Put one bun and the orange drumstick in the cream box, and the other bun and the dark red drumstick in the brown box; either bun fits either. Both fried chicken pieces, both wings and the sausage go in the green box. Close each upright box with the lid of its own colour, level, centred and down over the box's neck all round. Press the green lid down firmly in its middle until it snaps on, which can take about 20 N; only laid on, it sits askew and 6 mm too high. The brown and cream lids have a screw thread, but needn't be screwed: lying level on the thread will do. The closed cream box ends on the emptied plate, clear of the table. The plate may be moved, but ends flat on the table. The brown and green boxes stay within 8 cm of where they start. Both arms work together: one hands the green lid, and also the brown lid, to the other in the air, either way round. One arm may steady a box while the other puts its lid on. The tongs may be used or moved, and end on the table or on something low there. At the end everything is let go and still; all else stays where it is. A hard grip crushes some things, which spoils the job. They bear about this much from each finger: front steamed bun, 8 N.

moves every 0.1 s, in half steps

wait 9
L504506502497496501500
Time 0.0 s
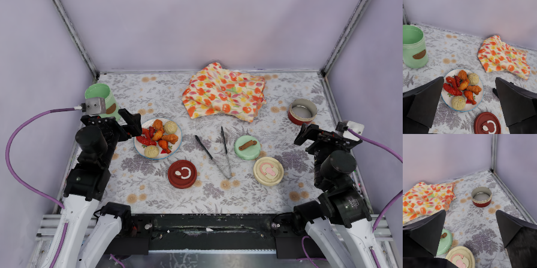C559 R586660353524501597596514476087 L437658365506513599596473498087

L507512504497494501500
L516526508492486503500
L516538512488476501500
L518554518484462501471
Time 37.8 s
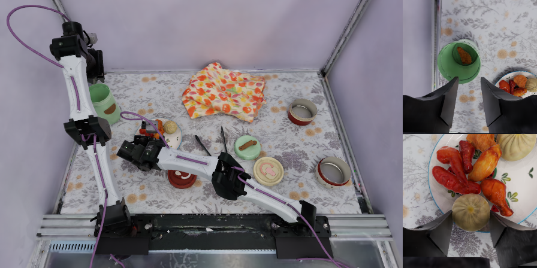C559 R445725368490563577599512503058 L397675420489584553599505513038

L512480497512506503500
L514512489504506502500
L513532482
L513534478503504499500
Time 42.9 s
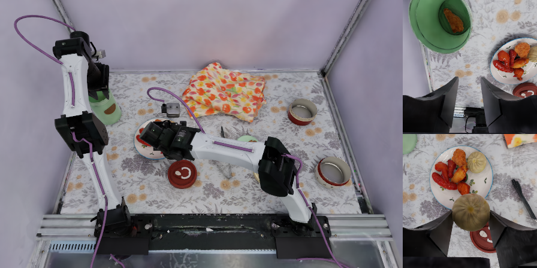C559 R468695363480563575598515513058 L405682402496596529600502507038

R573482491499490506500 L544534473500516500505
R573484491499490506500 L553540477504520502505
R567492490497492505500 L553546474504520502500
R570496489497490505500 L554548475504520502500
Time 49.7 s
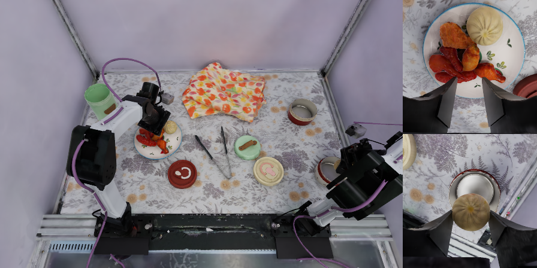C559 R621706341469583547589508544058 L450715385511593535588507453042

hold
hold
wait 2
R489508522 L503506504
R480516546 L505514507
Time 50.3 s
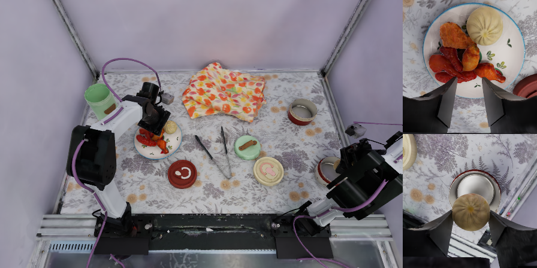C559 R621706341469583547589508545058 L450715385511593535588507453042

R478534545 L512530517
R489548532 L516546526
R501568516501508498500 L519566529496500500500
R506578514502508496500 L518578531
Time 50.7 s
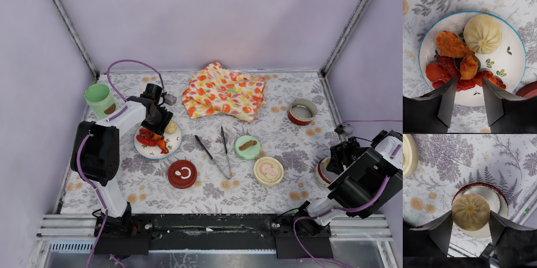C559 R616714346466583544588511546058 L452721387512593535587507451042

R508578515503506495500 L512568526
R510570520505506494500 L510554520
R514550522506504492500 L506534514
R513536520505504494500 L505524509
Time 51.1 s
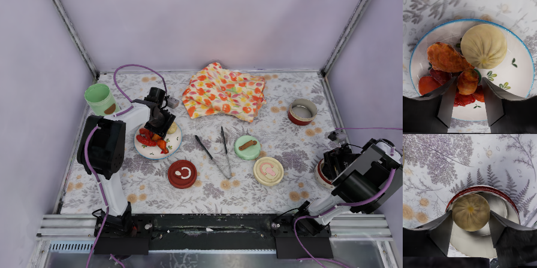C559 R615724346466583545588512545058 L453727390512593535587507451042

R514518518504502493500 L504520506
R509510513503502495500 L503518504
R505506509 L502520501
R504504506 L501520498
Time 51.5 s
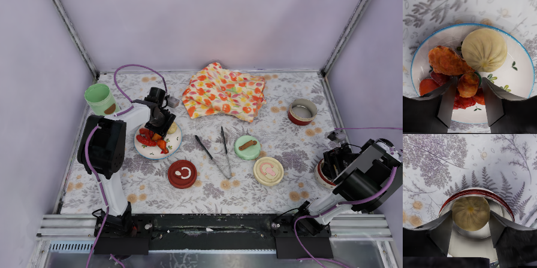C559 R616726348468583546589509545058 L453728390512593536587508451042

R503504504 L501516498
R501504503 L501508498
R501504503
hold
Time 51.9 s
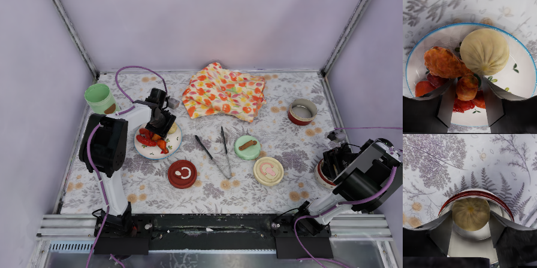C559 R616726348468583546589509545058 L453729390512593534588507452042

R502502501501502498514 L500500500500500500460
R503500499501502498506 L500500500500500500460
R502498501 L500498500500500500471
R504494502498500499495 L500498500500500500474
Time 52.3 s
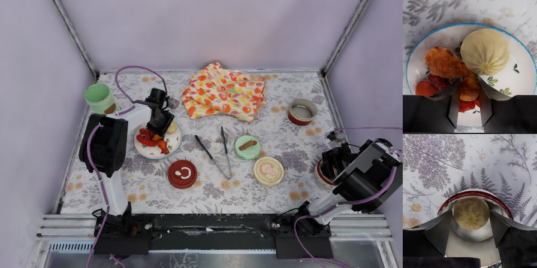C559 R616727348469583547589509544064 L453729390511593535588507453026

R509474504 L501498503500500500474
R513456506 L501496503500500500474
R515428505501500498500 L501482507
R514406503 L504470511
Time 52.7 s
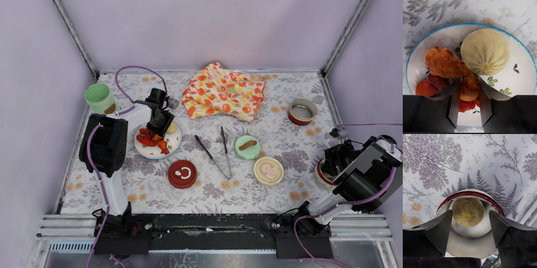C559 R618722350469583547589508544064 L453729390511593534588507453026

R506418496502500496500 L503468512
R484412497509498495500 L501438516501498498490
R462412497514498494500 L495416515503494499490
R442414505522496491500 L487396514504488497490
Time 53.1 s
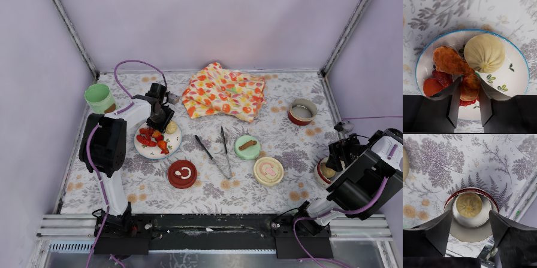C559 R617711350472582550589503545064 L454723393511593535588507453026

R425420517529496490500 L479386512506484496490
R420440519530496493500 L472386507506482496490
R419454521530498497500 L463382508509478495490
R426454528531498500500 L457382510509478495490
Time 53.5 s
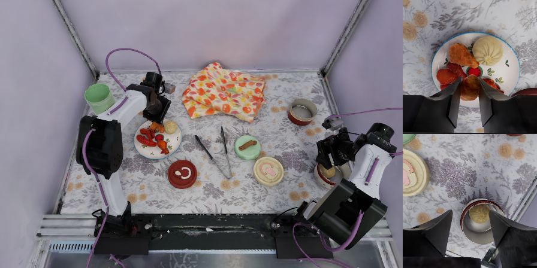C559 R604702351474576559587492548064 L452712395511592537591506460026

R428454534533500501500 L454386511509478495490
R427450536532500502500 L447388512509476495490
R424450537530500506500 L445390513511476496490
R424450537530500508500 L441388511511476496490
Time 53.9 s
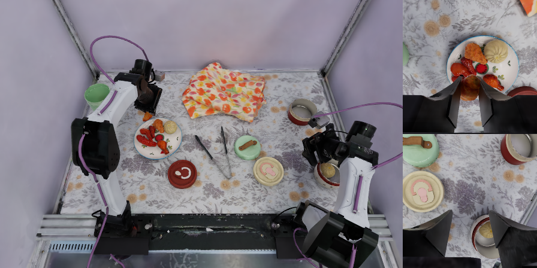C559 R590696355470567568585486551064 L446700400508591541595505470026

R455462529522504506500 L455410505508482497490
R457464528517506506500 L450416507508482497490
R456464532514508507500 L446422507508482497490
R437460534516504508500 L435418515508480497490
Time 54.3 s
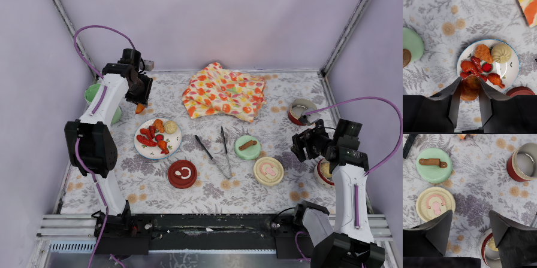C559 R579693358465561571584488553064 L439690402506589546598504479026

R453464528517506506500 L446432514508482497490
R458462531514510507495 L446446514505484498490
R455462534514510509495 L446462514501484498490
R438460536513508511495 L436462518501482498490
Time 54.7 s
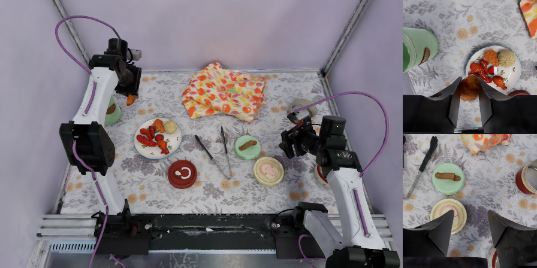C559 R568690359460558571583490555059 L431682406503587550599504487026

R452462534512508508495 L443462517503484499490
R455460538512510508495 L438464517504484497490
R450456543509512509495 L435466519504484497490
R433448545511508510495 L424466528505480498490
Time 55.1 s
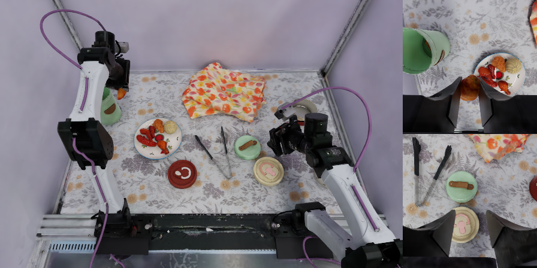C559 R557690360456558568582496557053 L422678411499585552600504496026

R448442543514508509495 L435474519503484499490
R450438547515510510495 L437482516504484497490
R444438546515512510495 L436486518504484497490
R425438548513508511495 L423486525505480498490
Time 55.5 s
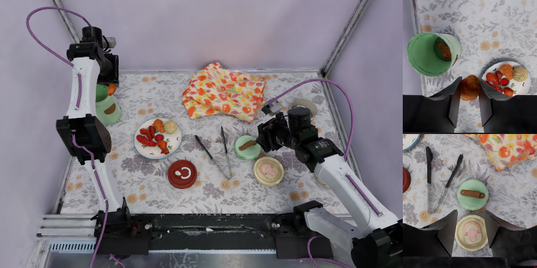C559 R546689362453559565581500559046 L412677415494584553600504505026

R443444544514508509495 L438486521505484498490
R447448545512510508495 L437496520505484498490
R442450545510510507495 L438504519505484498490
R421450544508508506495 L427506527507482499490
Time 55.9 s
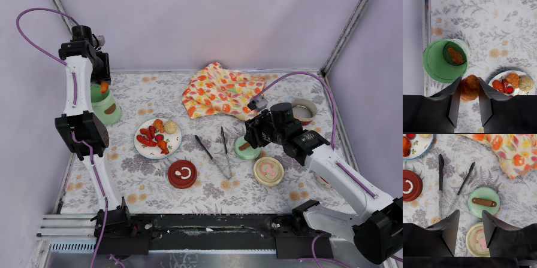C559 R536688364451561562580503560039 L403679419491584553599503513026

R413458542505506507500 L424510528509482500490
R415462541505508507500 L428508529511482501490
R420466541505510507500 L439504528513484502490
R416470539505510504500 L456496527513488502490
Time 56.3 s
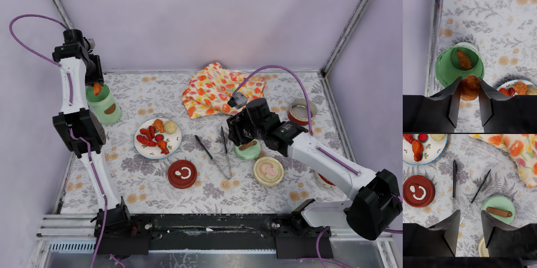C559 R522690365450566557578506562037 L394684422488584552598501521026

R415476538504508502500 L464492525513490502490
R413482538502508501500 L467490522513492502490
R417492533501508498500 L472482517512494503490
R420502528499508497500 L475478515512496503490
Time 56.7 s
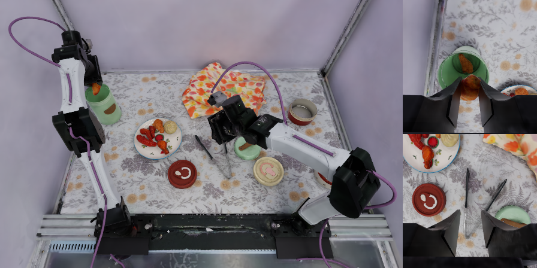C559 R509692367451569553578508562037 L392686423487584553597501523026

R422508522498508495500 L481480511510496503490
R449496522501508498500 L484480510510496503490
R449500522502508496500 L484482510507496504490
R447504521501508494500 L483482507507498504490
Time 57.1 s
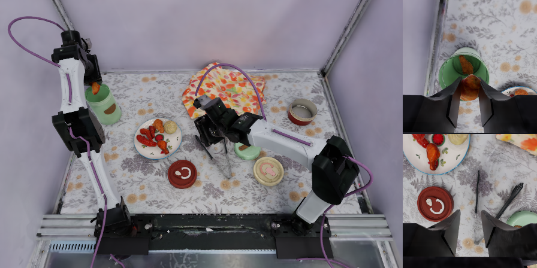C559 R498698367453574548578509562037 L391685424486583554597500524026

R430510521499506493500 L484482506507498504490
R422524513496504489500 L488486503505498503490
R429530512495506487500 L492488503
R431528513497506488500 L499490502
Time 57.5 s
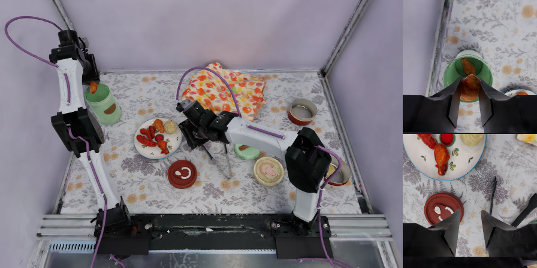C559 R487704366457579543577508563037 L389684424485582555597501526026

R429524514498506486500 L504492502
R429524512498506486500 L502492501
R434520512498506486500 L503494499
R454512511502506487500 L503494499
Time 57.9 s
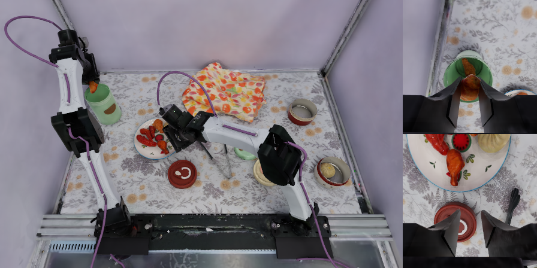C559 R473712366462585537577506564037 L389684425484581556597501526026

R465506512502508487500 L503494499
R473500514503508488500 L503494499
R470496516504506491500 L503494499
R477498515504506491500 L503494499
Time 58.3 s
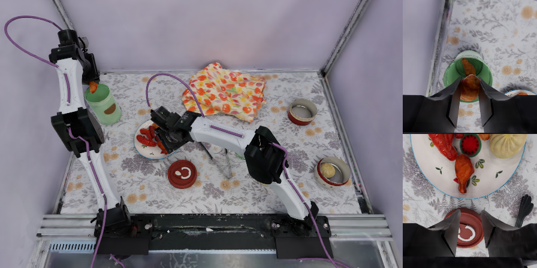C559 R466715365466587535577505563037 L389684425484581556597501526026

R485498513504504491500 L503496499
R489494514506504492500 L503496499
R492490516507504495500 L503496499
R492490516507504495500 L503496499
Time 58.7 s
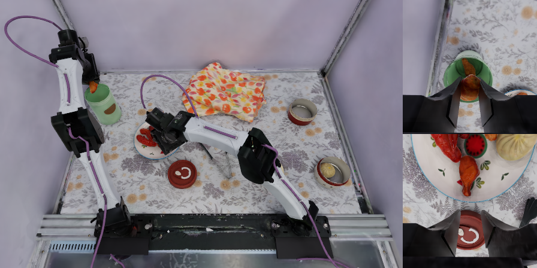C559 R464717365468589533577504563037 L389684425484581556597501526026

R489490517507504495500 L503496499
R485490517507504495500 L503496499
R488492516507504495500 L501496498
R497490514507504495500 L501496498
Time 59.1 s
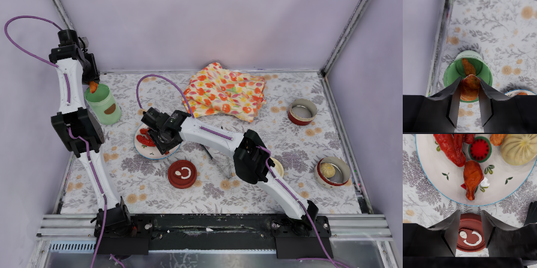C559 R461717365470589533577503563037 L389684425484581556597501526026

R505488513509504495500
R506484516510506498500
R502482519511506501500
R502482519509504500500
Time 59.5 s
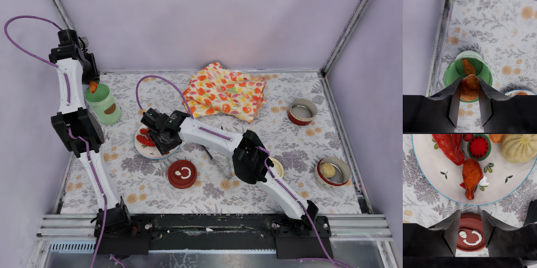C559 R462718365471590533578502563037 L389684425484581556597501526026

R501484516509504500500
R498484513508502502500
R497488510
R497492505 L500504500
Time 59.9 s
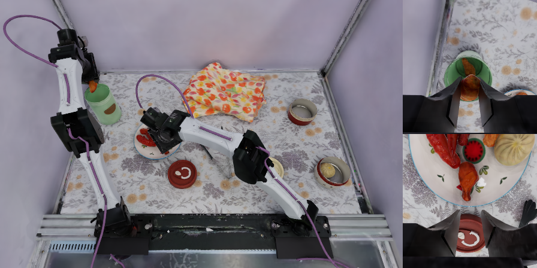C559 R462717367473589536579499561037 L389683425484581557597501526026

R496492503 L500506500
R495492502 L500506500
R496492500 L500504500
R496492500 L500504500
R497492501 L500504500
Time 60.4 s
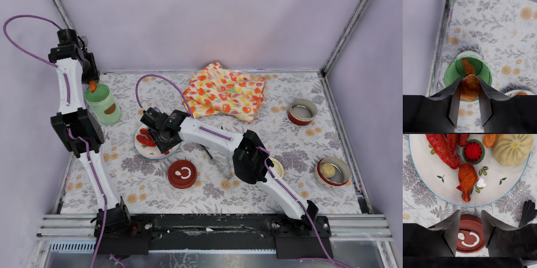C559 R462717367472589537579499561037 L389683425484581557597501526026

R497494501 L500504500
R498494499 L500504500
R501494498 L500504500
R501494498
R501496498 L500504500
R501496498
R501496498
R501496498
R501496498
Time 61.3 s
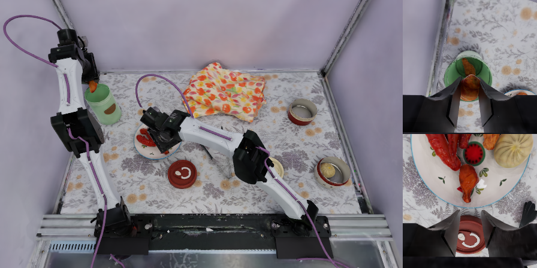C559 R462716367472588537579500561037 L389683425484581557597501526026

R501496498
hold
hold
R503504499
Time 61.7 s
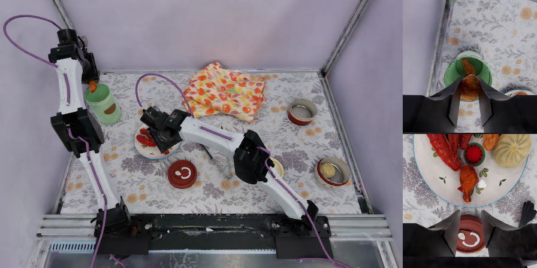C559 R462716367471588537579500561037 L389683425484581557597501526026

R501504498
R501504498
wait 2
R496508503 L500510500
R491514505 L500518500498500499490
R482524509 L498536499495500497490
R473532514 L497548501
R473542514 L496560505495500497490
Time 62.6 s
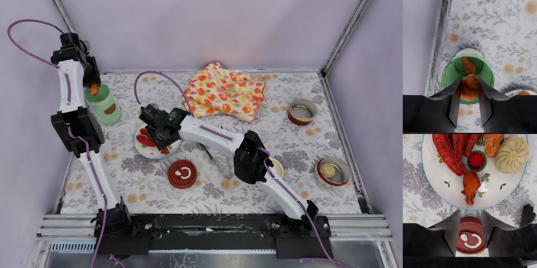C559 R458713369468586539579502562037 L389690424485584553597501526026

R484560510495500493500 L497574505495500497490
R497564501493500488500 L496566509497500496490
R503554499492500489500 L494572513497500496490
R503542499495500491500 L495550511
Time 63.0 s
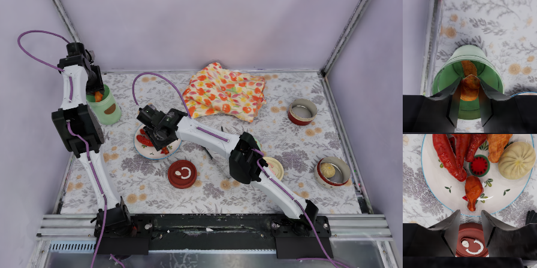C559 R457716370469587538579501562037 L389699423486586549597501526026

R504536497495500493500 L494546513
R503536499496500494500 L494552508497500496490
R503542499496500494500 L495550506
R502546501496500494500 L496542505
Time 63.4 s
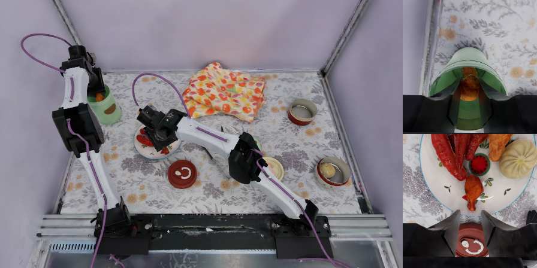C559 R457718369469588537579501562037 L389703424486586549597501526026

R502552501496500494500 L495538502
R502554501 L496534500
R499552502 L496530500
R499550502 L495526502
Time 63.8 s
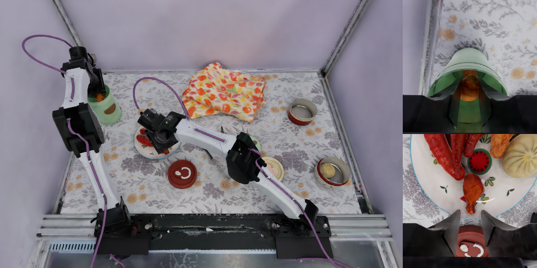C559 R458722369471589536579500562037 L389704424486586549597501526026

R496544503 L496526500
R496542503 L496526500
R499542502 L496524498
R499538502 L496520498496500498514
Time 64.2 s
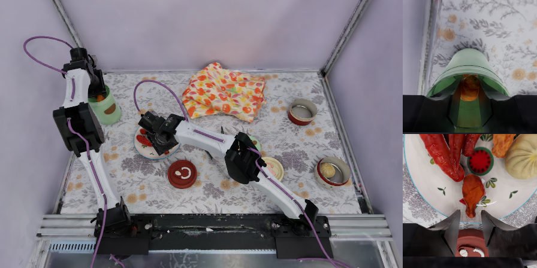C559 R458726369472589536579500562037 L389706424487587548597501526026

R498536504 L496510498498500499507
R498530504 L500500500501500498506
R496522503 L502496501
R498520504
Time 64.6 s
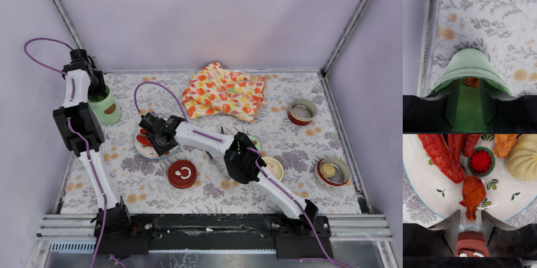C559 R458727369471589536579500562037 L388707424487587548597500526032

R499520502
R499520502 L501496498
R502522501 L501496498
R502522501 L500496500
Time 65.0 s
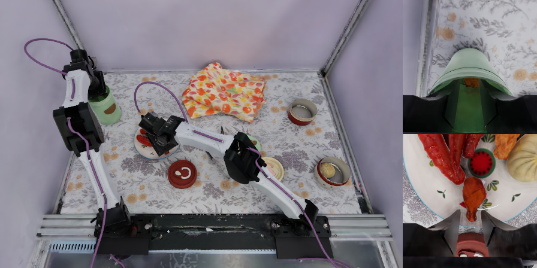C559 R457728369471588536579501562037 L389708424488587548597500526032

R503520499 L500494500
R500510500 L500494500
R499504502 L500494500
L500494500
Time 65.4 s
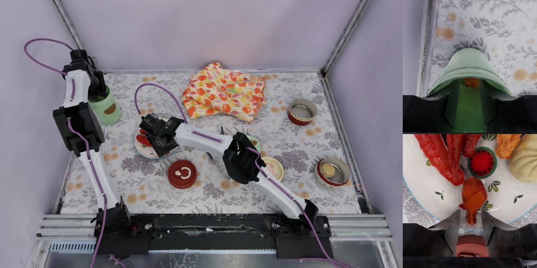C559 R457729369471589536579500562037 L389708424488587548597500526032

L500494500
L500494500
L500494500
L500494500
L500494500
L500494500
L500494500
L500494500
L500496500
L500496500
R504502497 L500496500
R504502497 L500496500
R504502497 L500496500
R505502498 L500496500
R505502498 L499494502
R504502497 L499490502
R504502497 L497472505502500501500
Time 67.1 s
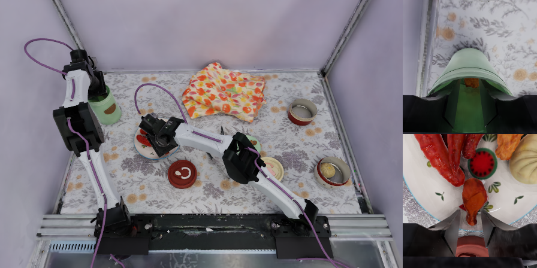C559 R457729369471588536579501562037 L389708424488587548597500526032

R504502497 L496454507504500502500
R505502498 L496428509506500505500
R504502500 L498422504506500505500
R504502497 L500450496
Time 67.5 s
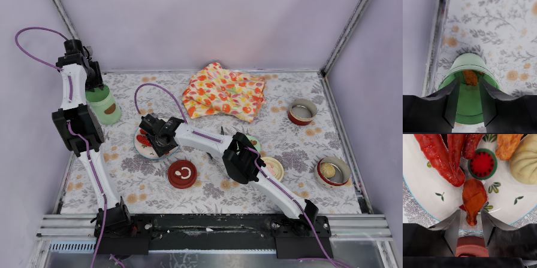C559 R457729370471588537579501562037 L388696427486583554597500526032

R504502497 L503450488503500504500
R504502497 L505446485505498504500
R505502498 L504452487504498506500
R504500497501500498463 L511438483514494507500
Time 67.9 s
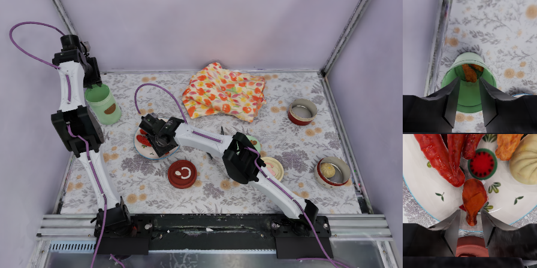C559 R457730370471588537579501562030 L388689426485582556597500526032

R504500497501500498463 L517432484522492509500
R504496497499500497477 L526442479531486509500
R504494497499500497482 L527446486539482510500
R501480498499500497482 L532456498546480511500
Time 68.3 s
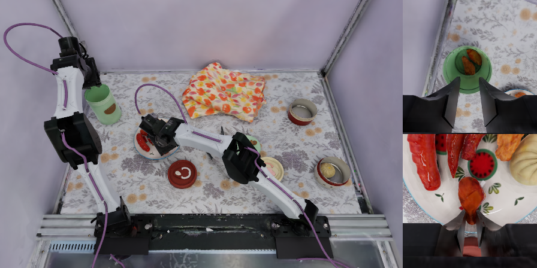C559 R457730370471588537579501562018 L392682418480576562595500530032

R499466502499500497482 L529458505548478510500
R499438502500504500490 L528458507551476509500
R494412508504506506490 L526454502552474508500
R498388508506514514490 L527452500549474504500
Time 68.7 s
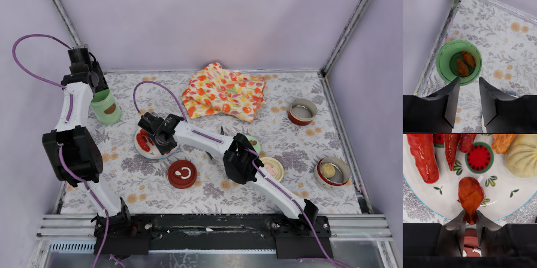C559 R459726369475590534579499562018 L398679414472563573593497538032

R505374509510520520490 L526450497546474502500
R512376508510524520490 L522454500539476501500
R524354510514528527490 L526464493534474499500
R507358517517524528490 L514478498523480498500
